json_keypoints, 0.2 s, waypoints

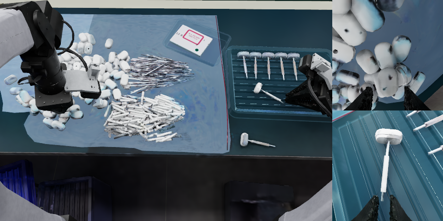R 346 -313 28, 17 66 -73, 89 -42 -17, 14. L 303 257 57, -7 20 -98, -95 -30 0, 34. Camera 60 -10 557, 42 2 -91, 2 -100 -1
{"right": {"points": [325.4, -393.1, 114.8, 330.8, -306.2, 30.4, 361.3, -320.4, 24.7]}, "left": {"points": [311.3, 233.2, 174.2, 277.8, 249.4, 57.0, 328.8, 265.6, 56.9]}}

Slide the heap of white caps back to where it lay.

{"right": {"points": [317.3, -402.3, 172.9, 323.7, -315.7, 88.3, 354.1, -329.9, 82.9]}, "left": {"points": [312.0, 233.1, 165.4, 278.6, 249.4, 48.3, 328.8, 265.2, 48.0]}}
